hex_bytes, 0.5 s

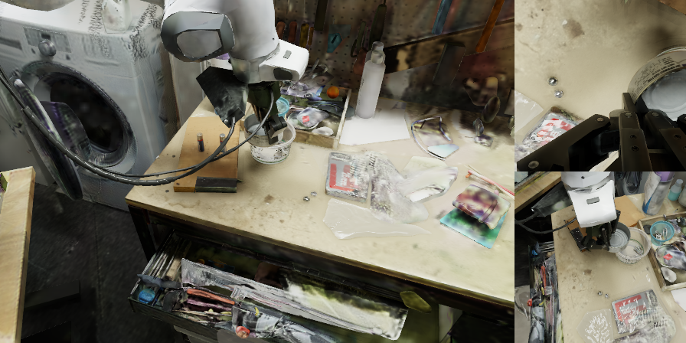R 34 495 632, 18 98 10, -41 -2 91, 4. Camera 617, 1 68 73, 100 -1 0

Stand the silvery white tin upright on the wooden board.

888B627E576C7FF506FFF
